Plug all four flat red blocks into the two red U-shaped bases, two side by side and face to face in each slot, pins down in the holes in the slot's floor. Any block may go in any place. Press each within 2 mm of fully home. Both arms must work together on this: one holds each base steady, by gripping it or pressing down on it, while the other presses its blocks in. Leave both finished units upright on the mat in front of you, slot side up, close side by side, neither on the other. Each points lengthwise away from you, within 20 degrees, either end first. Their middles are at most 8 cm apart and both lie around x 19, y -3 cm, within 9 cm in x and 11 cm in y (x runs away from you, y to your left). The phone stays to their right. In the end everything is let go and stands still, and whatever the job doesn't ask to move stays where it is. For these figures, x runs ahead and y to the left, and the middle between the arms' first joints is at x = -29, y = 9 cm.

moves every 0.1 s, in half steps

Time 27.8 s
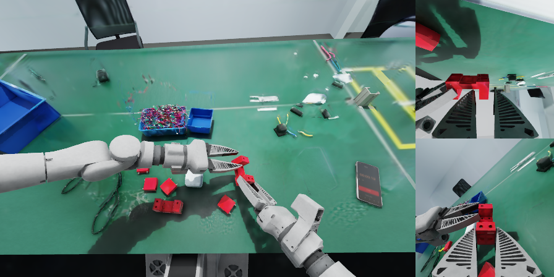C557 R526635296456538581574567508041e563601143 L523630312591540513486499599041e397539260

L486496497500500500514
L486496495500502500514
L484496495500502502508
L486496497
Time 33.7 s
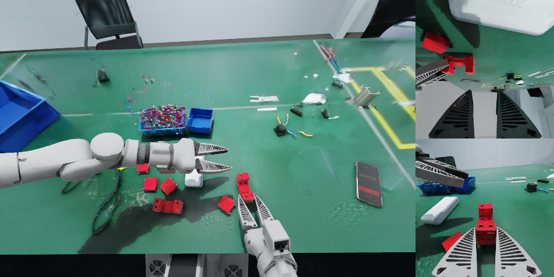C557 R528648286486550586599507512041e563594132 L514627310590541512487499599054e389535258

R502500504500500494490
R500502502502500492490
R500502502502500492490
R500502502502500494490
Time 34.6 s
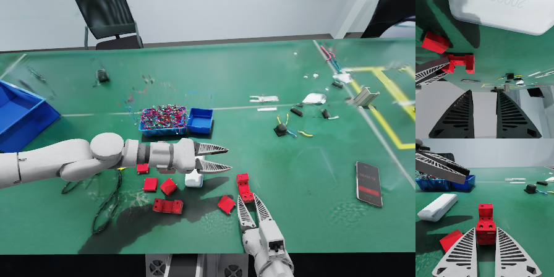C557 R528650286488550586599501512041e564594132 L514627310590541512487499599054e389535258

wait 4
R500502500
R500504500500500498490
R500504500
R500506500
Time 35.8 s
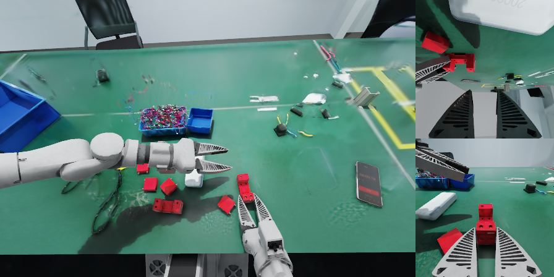C557 R529651286490550586599500512041e564595133 L514627310590541512487499599054e389535258

R498504500
hold
hold
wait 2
L490500497492496506526
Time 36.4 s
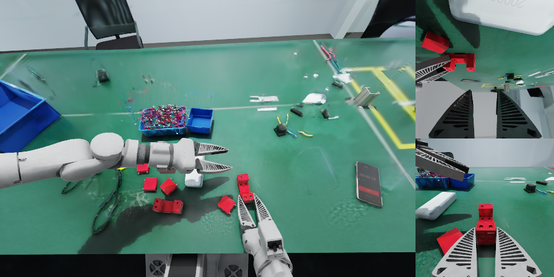C557 R529651286489550586599500512041e564595133 L514627310590542512487500599060e389534257

L478502495487492513526
L460500496481488521514
L446498497477486527500
L434496495478486529500
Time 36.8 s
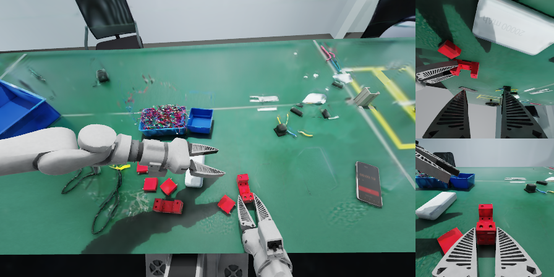C557 R529651286489550586599500512041e564595133 L505628308582556511478512597079e386524255

L426496494478484529500
L452496499487490519500
L452494497487488519500
L435500491481484525500e489462485
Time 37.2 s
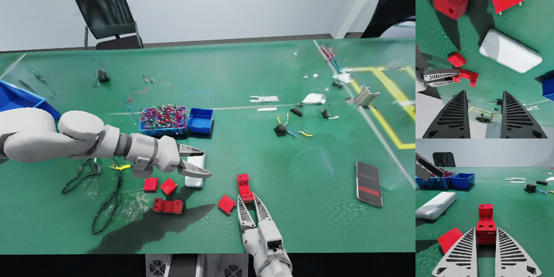C557 R529651286489550586599500512041e564595133 L494628307571570511467520592079e384515253

L452498495489490519500e489474489
L450500495489486519500
L437502491483482523500
L452500495489488519500
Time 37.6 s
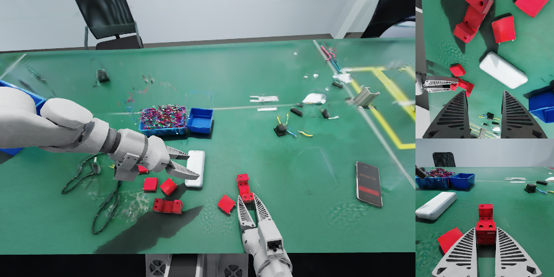C557 R529651286489550586599500512041e564595133 L483628305559580509455523586079e384508250

L456498498491486519500
L444500495485480525500
L446500497484476531500
L458500500486476533500
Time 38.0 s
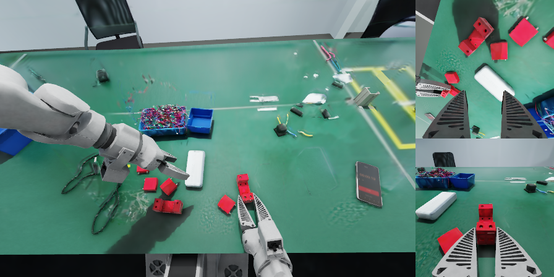C557 R529651286489550586599500512041e564595133 L474629304543590508439523576079e389503250

L480500499481462517500
L494498502476444503500e504510506
L492502506470428498500e486518505
L492504504466418496500
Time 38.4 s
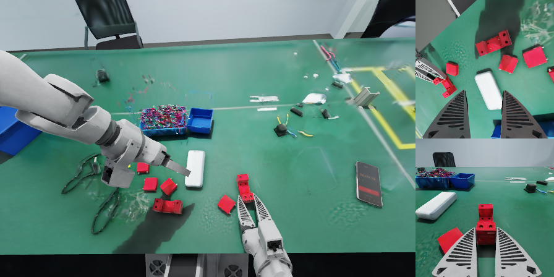C557 R529651286489550586599500512041e564595133 L473628303538592506414533538079e391503251

L493504510468414496500
L495502510468414496500
L495500510466412496500
L493502510466412498500e466514492
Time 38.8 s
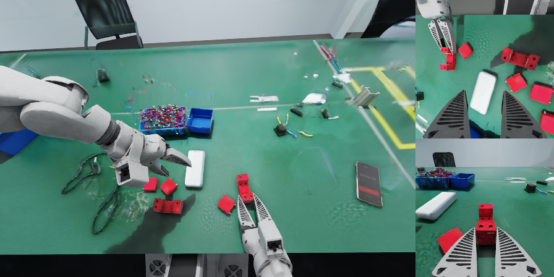C557 R529651286489550586599500512041e564595133 L473628304538592506412538473079e388504250

L490502507466412498500e466516492
L488510499464412496500
L488508501468422498500
L490506503472430497500
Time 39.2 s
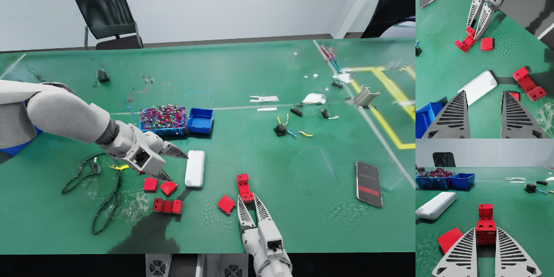C557 R529651286489550586599500512041e564595133 L473628304538592505444527422079e385505249

L480504501481450511500
L464506498487466527500e537486510
L454502494490474533500e545480510
L437510489490472533500
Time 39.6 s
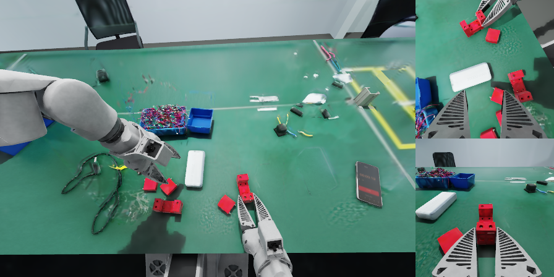C557 R529651286489550586599500512041e564595133 L465629303522597504463512408079e390503250

L431518490492474530500
L427526492494474530500
L446524493495482522500
L456528492497482520500
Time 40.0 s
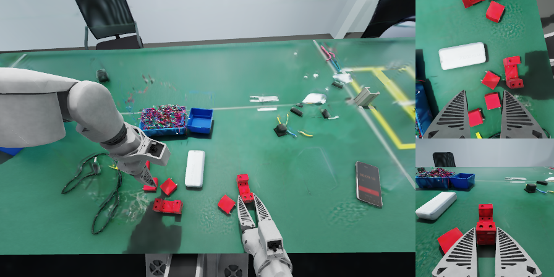C557 R529651286489550586599500512041e564595133 L454633302504600503476504403079e398501252

L455536490497480520500
L458538492497482520500
L474524493497490512500
L482522495499490512500
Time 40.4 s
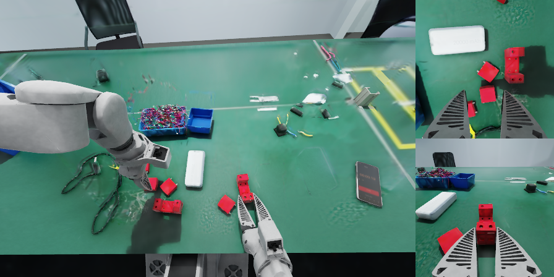C557 R529651286489550586599500512041e564595133 L448639301494600501485500401079e404504254

L482524495499486516500
L484524495499486516500
L488518497499490512500e531522510
L490514497499492510500
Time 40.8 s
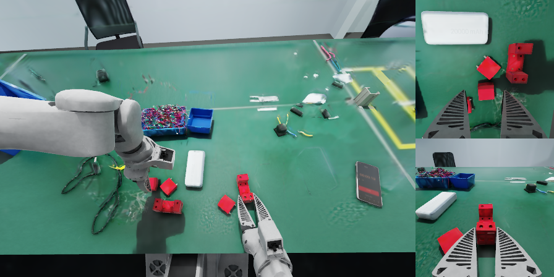C557 R529651286489550586599500512041e564595133 L445643301485599500493499400079e411507256

L490512495498494508500
L494510496500492508500
L494510496501490510500
L496512496501490510500
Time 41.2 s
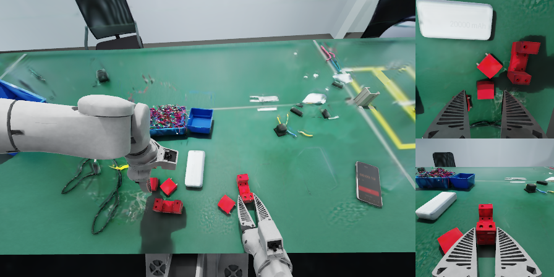C557 R529651286489550586599500512041e564595133 L444645301479598499498499400079e415510257

L496512496501492510500
L496508496500494506500e538498496
L498504496e526492495
L502494508
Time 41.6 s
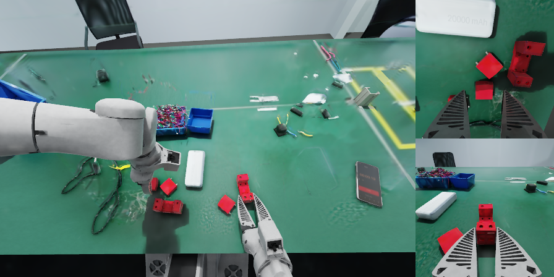C557 R529651286489550586599500512041e564595133 L444646300476597499501499400079e420510257

L500496502
hold
hold
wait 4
L504512498500500500481
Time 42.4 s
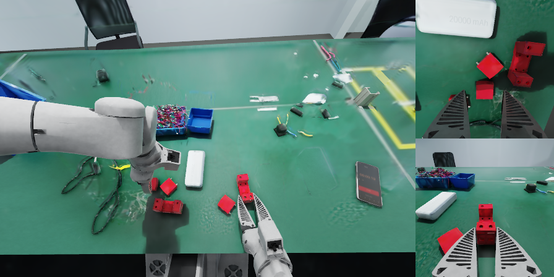C557 R529651286489550586599500512041e564595133 L444646300476597499501499400074e421510257

L508524498500502500481
L506530498498502500491
L504528500
L502524500e518510501
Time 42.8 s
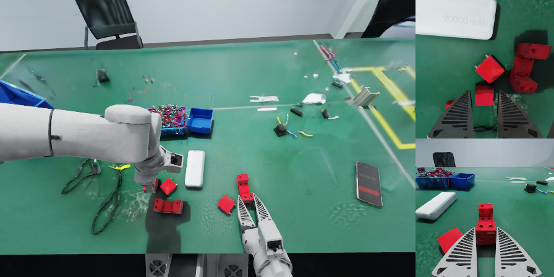C557 R529651286489550586599500512041e564595133 L444651300476597498501498400059e422513258

L502518500e518504499
L506510504
L502510504
L500514500
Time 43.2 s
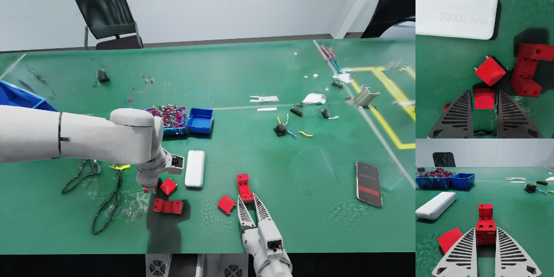C557 R529651286489550586599500512041e564595133 L445654300476597498500498400059e424514258

L500514500
L502510500
L502508500e516500497
L500508500e516498497
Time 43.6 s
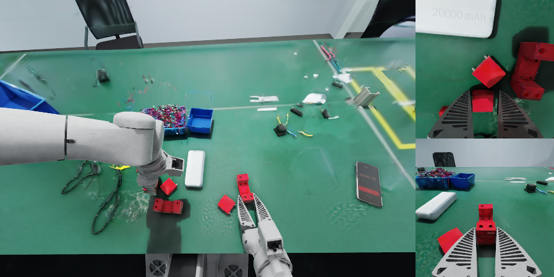C557 R529651286489550586599500512041e564595133 L444656299476597498501498400059e425515258

L504502506502500500480
L502500504502500500480
L500500502500500500491
L500500500500500500494
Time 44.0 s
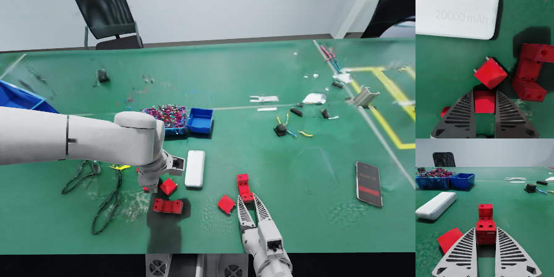C557 R529651286489550586599500512041e564595133 L445656300476597499500499400045e426514257

L500500500500500500494
L500500500500500500494
L500500500500500500504
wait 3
L502488500500500498490
L504474500500500496490
L514450499501498486490
L526432499503494476490
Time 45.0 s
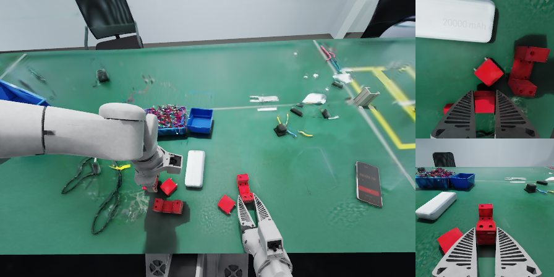C557 R529651286489550586599500512041e564595133 L447650299482598499501499400045e420510256

L544418502504492468490
L560412501504492464490
L576420500502492460490
L584430500502492460490
